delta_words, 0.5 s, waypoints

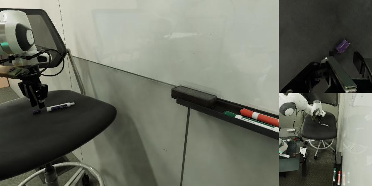R -415 324 689, 3 100 2, -91 2 40, 41. Camera 336, 0 37 93, 100 1 0

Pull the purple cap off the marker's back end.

R left 3 down 6 near 9 tipnear 1 cw 35 tipleft 2 close 1
